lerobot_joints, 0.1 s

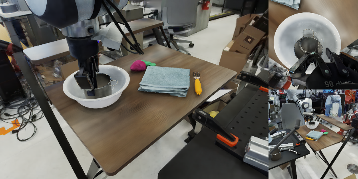R joints 42 49 -20 -94 24 141 -38, 618 281 70, 1 1 -100, -75 67 0, 33. Camera 206 452 368, 63 -51 -58, -65 -76 -3
{"j1.pos": 42.1, "j2.pos": 49.2, "j3.pos": -19.9, "j4.pos": -94.4, "j5.pos": 24.0, "j6.pos": 141.0, "j7.pos": -38.2, "grip.pos": 38}

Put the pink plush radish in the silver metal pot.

{"j1.pos": 38.7, "j2.pos": 40.7, "j3.pos": -19.1, "j4.pos": -101.1, "j5.pos": 24.7, "j6.pos": 141.9, "j7.pos": -47.0, "grip.pos": 84}
